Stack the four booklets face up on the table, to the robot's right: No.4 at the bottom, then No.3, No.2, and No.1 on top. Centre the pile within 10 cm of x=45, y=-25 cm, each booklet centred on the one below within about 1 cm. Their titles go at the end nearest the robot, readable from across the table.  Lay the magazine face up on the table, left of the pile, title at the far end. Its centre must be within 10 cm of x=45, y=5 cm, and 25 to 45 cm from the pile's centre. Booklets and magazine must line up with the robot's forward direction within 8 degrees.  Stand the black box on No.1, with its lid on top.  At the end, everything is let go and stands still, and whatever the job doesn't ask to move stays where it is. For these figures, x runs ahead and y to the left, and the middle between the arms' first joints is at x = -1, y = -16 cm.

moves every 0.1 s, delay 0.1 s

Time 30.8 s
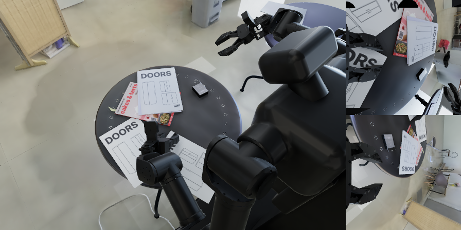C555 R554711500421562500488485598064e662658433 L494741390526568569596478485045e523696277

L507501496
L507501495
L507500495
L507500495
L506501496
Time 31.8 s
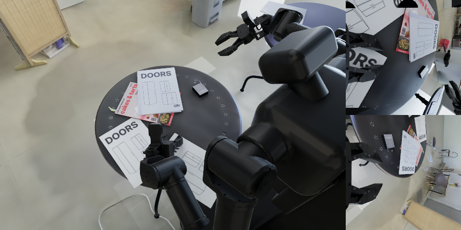C555 R554711500421562500488485598064e662658433 L498741387526568569596478485045e525695273

hold
hold
L499496501
L498491502
L491483498501500504500
L484476493503501509500
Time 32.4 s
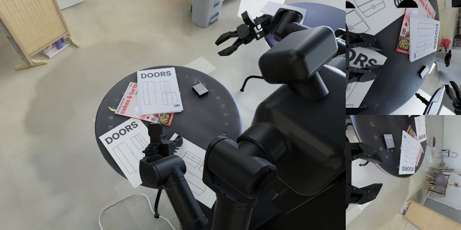C555 R554711500421562500488485598064e662658433 L498739387526569568596478485045e525694272

L482484482503500515500
L485494476504500519500
L489500472503501519500
L488500470503501518500
L487499471503500518500
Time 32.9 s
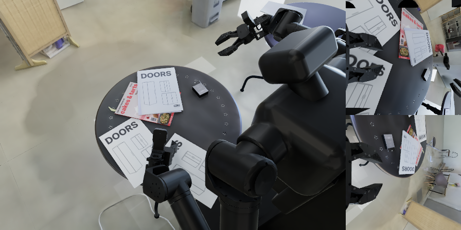C555 R554711500421562500488485598064e662658433 L489734376504568573598512483045e531686258

L486500470502500519500
L488499471503500519500
L488500471503500518500
L488502469502500518500e514474479
L486501470503500518500
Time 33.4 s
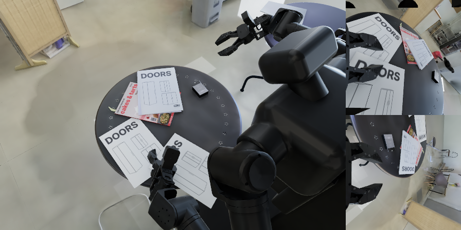C555 R554711500421562500488485598064e662658433 L481733362481561577587546485045e541674246

L487502470503500518500
L486502469502500518500
L487501470502500518500
L486501470503500518500
L486501470503500518500
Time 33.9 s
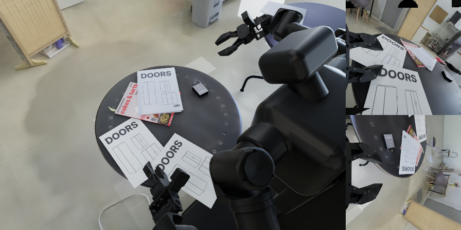C555 R554711500421562500488485598064e662658433 L474733348463546581566574488045e545666240

L485501470502499518500
L486500471503499518500
L486500471503500518500e496496497
L485501470503500518500e493497497
L486500471503500518500
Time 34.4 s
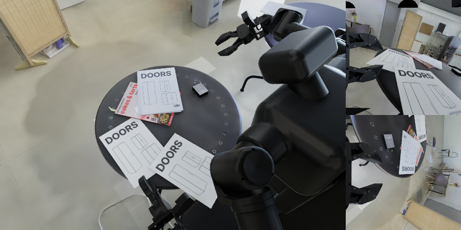C555 R554711500421562500488485598064e662658433 L467733333451525583537593494045e546664239

L486505475503500518500
L485508479503500519500
L487519489503500517500
L489527498503499515500
L492519503503499509500
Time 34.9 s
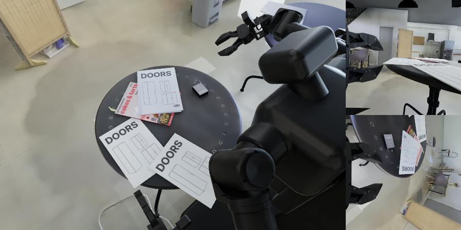C555 R554711500421562500488485598064e662658433 L462740325447504585505600498045e542670242

L489510509502500504500
L487504513
L488501514501500503500
L491500512
L492499510
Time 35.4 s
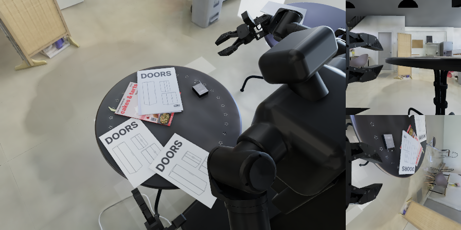C555 R554711500421562500488485598064e662658433 L458744330447501585500600499045e538677248

L493498509
L493498507
L493497507
L494497507
L494497508
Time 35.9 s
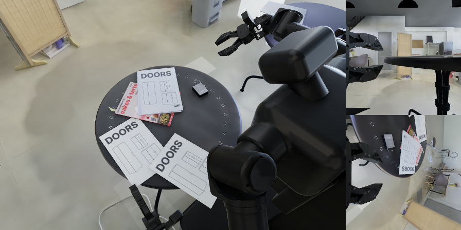C555 R554711500421562500488485598064e662658433 L456744333447501585500600499045e536679249

L495497506
L497496503
L498497501
L498497501
L498497501
L498497501
L498498501
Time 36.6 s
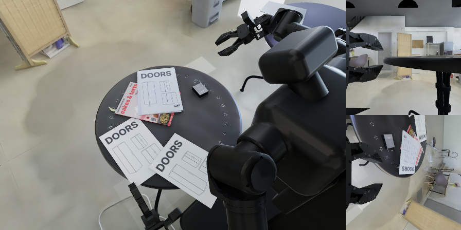C555 R554711500421562500488485598064e662658433 L455744335447500585500600500045e536679250

L499498500
hold
hold
hold
hold
L500500500500500500460
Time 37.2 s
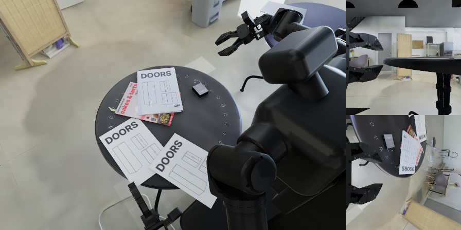C555 R554711500421562500488485598064e662658433 L455743335447500585500600500045e536679250

L500500500500500500460
L500500500500500500464
L500500500500500500484
hold
hold
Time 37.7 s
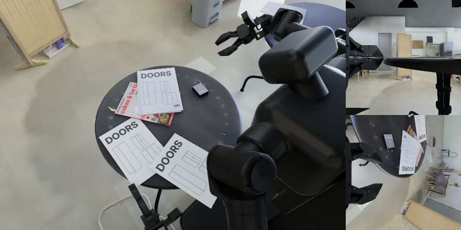C555 R554711500421562500488485598064e662658433 L455743335447500585500600500002e536679250

hold
hold
L500489500501500508499
L500478500501500516499
L501473500501499518499
L500473500501499518499
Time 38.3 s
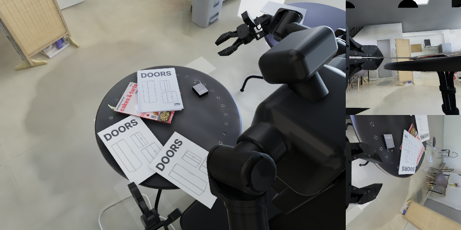C555 R554711500421562500488485598064e662658433 L455736335448489585482598501002e538680250

L498474500501500518499
L496475500501500517499
L484484501501499510499
L473493502501499505499
L465497502e470504503
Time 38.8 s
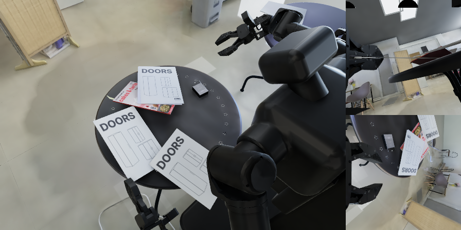C555 R554711500421562500488485598064e662658433 L450727335451476584460592503002e536681251

L464499502e468503503
L466501503
L467502502
L466501502
L465501503
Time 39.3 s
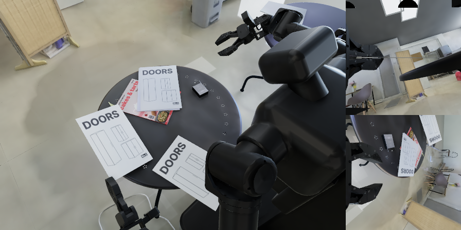C555 R554711500421562500488485598064e662658433 L432726336451475584459591503002e523682253

L478483507499501499499
L492466511
L507461524498505498499
L514467536497507496499
L515480539498507496499
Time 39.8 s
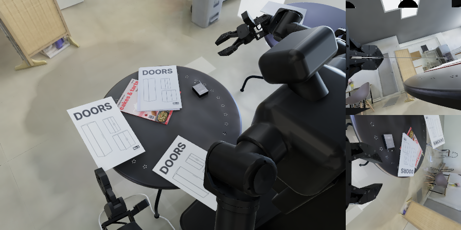C555 R554711500421562500488485598064e662658433 L428715343453480586463593502002e519680252

L515495537498506497499
L514503536497506496499
L509500523499504498499e491499502
L508500523499504498499
L511506530497505496499
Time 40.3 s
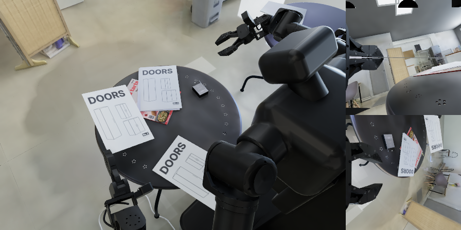C555 R554711500421562500488485598064e662658433 L434713359460487591469595500002e516680253

L514504537498507496499
L509501523499504498499
L508502523498504497499
L511505530497505496499
L513503537498506497499
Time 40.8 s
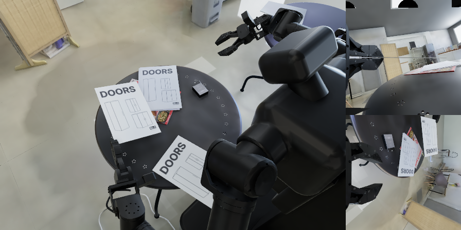C555 R554711500421562500488485598064e662658433 L439715372467493594474597498002e512681256

L509501524499504498499
L508502523499504497499
L510505529497505496499
L513505536497506496499
L508502523499504498499
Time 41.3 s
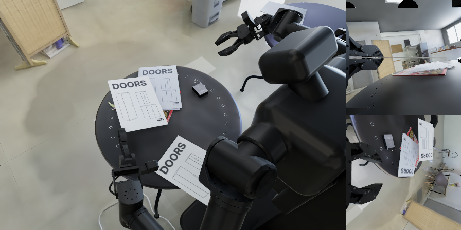C555 R554711500421562500488485598064e662658433 L445717389476499597480598496002e506684264

L508503523499503498499
L510506529497504496499
L514504536497506495499
L507502523499504498499
L508503524499504498499
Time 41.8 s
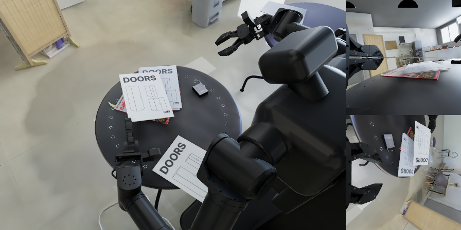C555 R554711500421562500488485598064e662658433 L450718401483503598484599494002e502687273

L510507530497505496499
L513504536498506495499
L507502523499503497499
L507503521498503498499
L508505523497504498499
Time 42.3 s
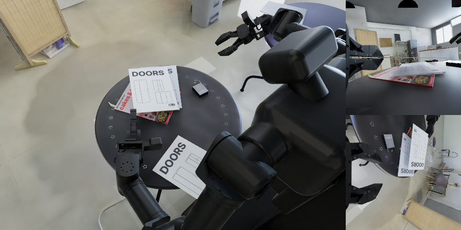C555 R554711500421562500488485598064e662658433 L454722414490509599489599490002e498689282

L509502524499504497499
L507503519499503497499
L505504515498502498499
L503502511
L503504507
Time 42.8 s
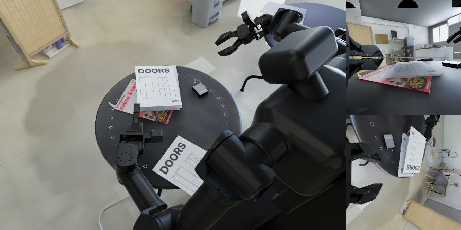C555 R554711500421562500488485598064e662658433 L457722423495511599492599488002e496690290

L503507505500501499499e495498505
L502508504e494498505
L501508504499501500499
L501508504
L502507504
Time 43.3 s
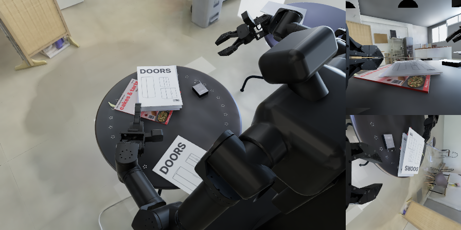C555 R554711500421562500488485598064e662658433 L458726424496512599493599488002e494689292

L502505502
L501503501
hold
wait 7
L499501509500503500499
L497501518499504500499
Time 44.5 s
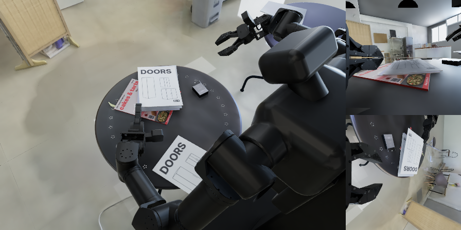C555 R554711500421562500488485598064e662658433 L459728426498512599493599488002e494689295

L494502516500503500499
L496504510
L498506503499501500514
L500501501499500500511
L499500500500500500508
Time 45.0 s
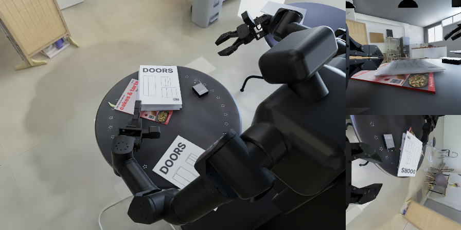C555 R554711500421562500488485598064e662658433 L458729431502513599492599487010e490688301

hold
hold
hold
hold
L500504500493500504509
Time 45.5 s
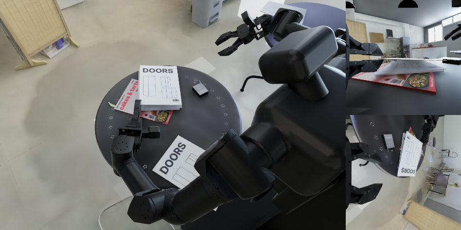C555 R554711500421562500488485598064e662658433 L457729431502512599493599488011e490688301

L500509501485499508509
L501505502484500510514
L501504502485500510509
L499505501485500510511
L500504501486501509507
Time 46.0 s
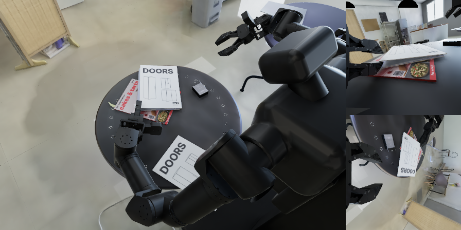C555 R554711500421562500488485598064e662658433 L457735431496541591477588459027e490687299

L496501494492501506505
L492499488498500502500
L489500481
L490498482
L491496485
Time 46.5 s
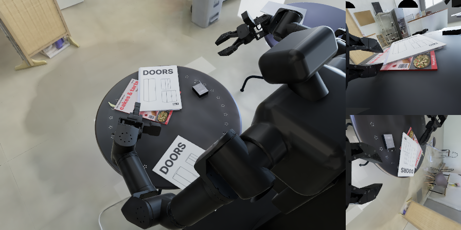C555 R554711500421562500488485598064e662658433 L454735425494547588472584453031e487685296

L493487487
L494477488
L495482494
L498494498
hold
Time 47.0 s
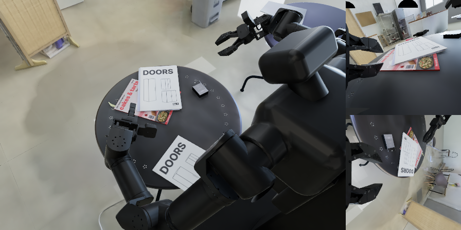C555 R554711500421562500488485598064e662658432 L451729420494547588472584453031e486683292

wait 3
R501502485495500500500 L495498494499498496500
R503505470491501500500 L490496489498495491500
R505507464489501500500 L484495486497493490500
R505506476493501500500 L489498490498496494500
R505506476493501500500 L490498490498496494500
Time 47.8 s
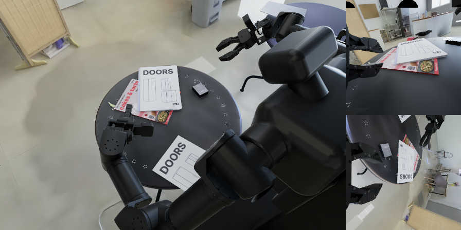C555 R554712489420560493490498599064e666657430 L447727416495550586485585449031e485683291

R505506469491501500500 L489497488498494491500
R505507464489501499500 L484495486498493490500
R504505476493501499500 L488498490498496494500
R504505476493501500495 L488498490498496494500
R505506469491501500495 L489496489498494491500
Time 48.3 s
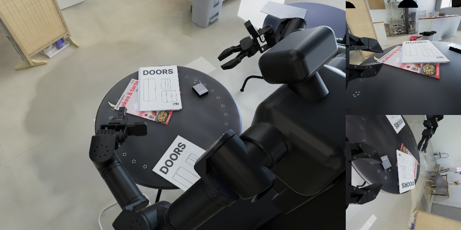C555 R555714475420558486492513599063e671656426 L443725411496555584502584445031e484681289

R505508463489501500500 L484495486498493490500
R504505475493501500500 L490498490498496494500
R504505476493501500500 L488498490498495494500
R504505469490501500500 L488495489498494491500
R504507463488502500500 L484495486498493490500
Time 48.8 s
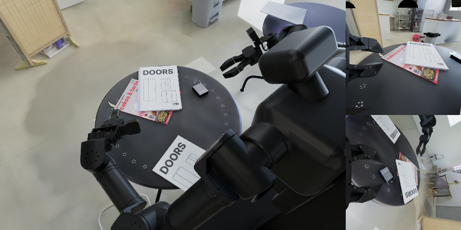C555 R557717461419555479494526596059e675657421 L438723406497558581518580443031e484681289

R503505476493501500500e505507487 L489497491498496494500
R504505476493501500500 L489497491498496494500
R503504470491502500500 L488495488498494491500
R504506463489502500500 L484495485498493490500
R504504475492501500500 L489497491498495493500
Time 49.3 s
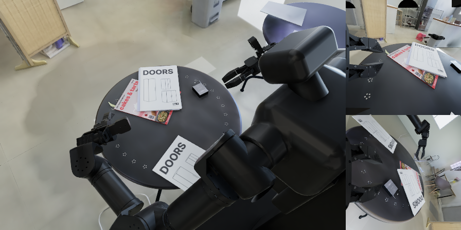C555 R558719446418551473496542591059e678660414 L433721400499562579535574443031e482679288

R504505476492501500494 L489498491498495493500
R504505470491501501494 L488495489498495491500
R505507462489501500495 L484495486498493490500
R503505475492501500500 L488496491499495494500
R503504476493501500500 L490497491498496494500
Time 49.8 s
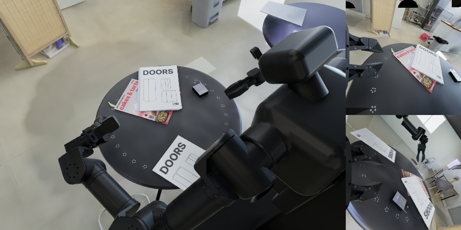C555 R559722431417545466497556582053e680662406 L427720394501565576551565444031e481678288

R504505469490501500500 L489496488498495491500
R505507462488501500500 L484493486498493490500
R503505474492501500500 L489496491498495493500
R503505474492501500500e503505483 L490496492498495494500
R504505468490502500500 L489496489498494491500
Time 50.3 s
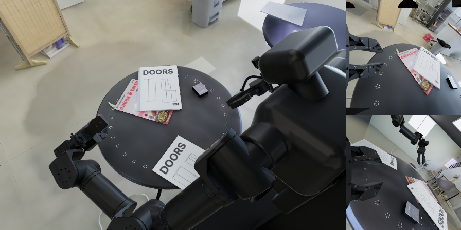C555 R561724417416539462498568573053e682663399 L422718389505568574565554446031e479676289

R505506461489502500500 L485494486498494490500
R503504474493501500500 L489495491499496494500
R503504475492501500495 L489495491499495493500
R503505469490501501495 L489496488498494490500
R504506461488501500500 L485494486497493490500
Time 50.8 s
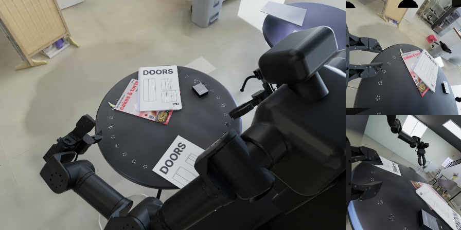C555 R562727402415531458499579561050e683665391 L417716383509569572577541451031e477674290

R503505475492501500500 L490495492498496494500
R503504475492501500500 L490495492499496494500
R504505469490502500500 L488496488498494491500
R505507462488502500500 L485495486498493489500
R504505475492501500500 L490495492499496493500
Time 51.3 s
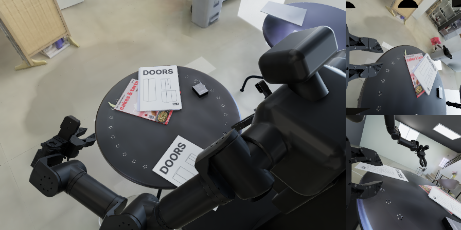C555 R563729388414525456500587549049e684665384 L412714378513570570585528456031e474671291

R503505475493501500500 L491496492498496493500
R504505469491501500500 L490496489498495491500
R505506461488501500500 L486494487498493490500
R503504475492501500500 L491496491498495493500
R503505475492501500494 L496498497499498498500
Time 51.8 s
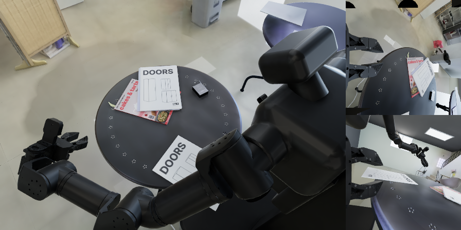C555 R564731373413516454500594533049e683666376 L406712372517571568592513464031e471667294

R504506469490502500494
R505508462488502500500 Le497495497
R504505476492501500500 Le497495496
R505514482490501500500 L501502499
R506523481486502500500
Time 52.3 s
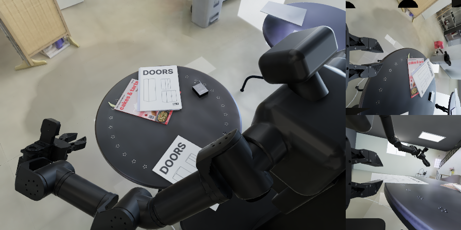C555 R566735360411507454499598517043e681668370 L406712372517571568593512464031e470666293

R504519484489502499500
R497515489492501500500
R492516490491501501500
R485512489494501500500
R482504490
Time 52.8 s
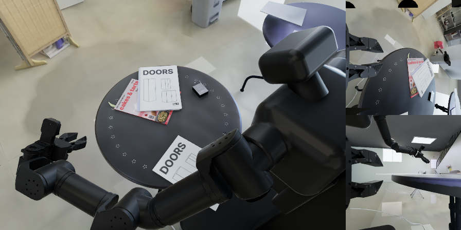C555 R564744353410500456500600501043e675674367 L406712372517571568593512464031e470666293

R483499491
R490499494
R492499496
R492500496
R491499495 Le497495498
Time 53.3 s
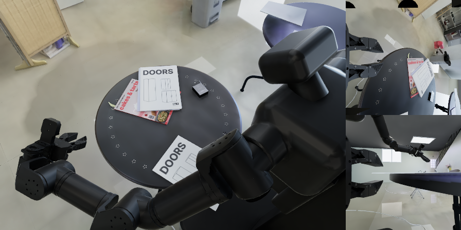C555 R559744351410500456500600501043e672677365 L406712372517571568593512464031e470666293

R493500495 Le497495498
R493500496
R493500496
R493500496 L499498501
R496500497
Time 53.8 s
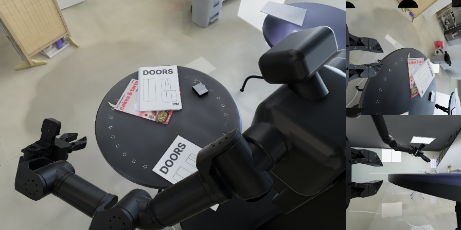C555 R555744349410500456500600501043e670678364 L406712372517571568593512464031e470665292

R498500498
hold
hold
hold
hold
R500500499500500500460 L515502502503501505500
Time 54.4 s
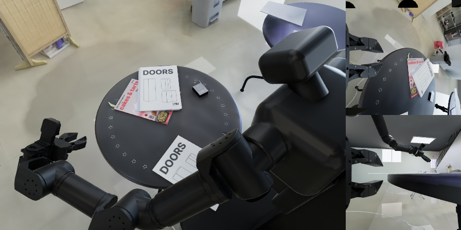C555 R555744349410500456500600501043e670678364 L406712372517571568593512464031e472666289

R500500500500500500460 L529504504506502511500
R501500500500500500467 L534508501505503511500
R498486504500500500487 L533507500504503510500
R496472507 L533504501505502511500
R495464510500501501500 L534505502506502511500
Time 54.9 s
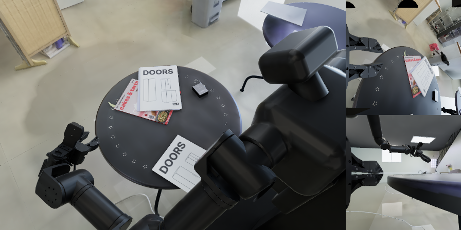C555 R553738350410500456500600500002e671677364 L419713374505565576587534465031e482673275

R492469516500503501500 L535506502505503511500
R489474522500504500499 L534505502505503511500
R487476526501504500499 L533504503506502511500
R491483517 L522504501503501506500
R491490520500504501499 L523503501503502506506
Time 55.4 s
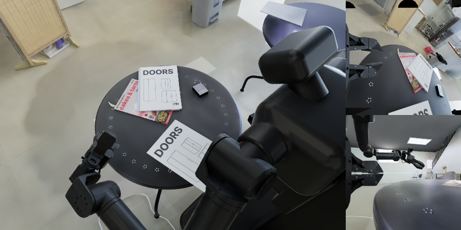C555 R549726359408500461500600501002e674675364 L435716376497558581578552466031e496678264

R487492528500506500499 L525501503505501511506
R484491535500508500499 L534506502506502511500
R485493536500508501499 L534504502506502510500
R485497536501509501499e494507505 L532504502505502510500
R485499537501509501499 L532503503505502511500
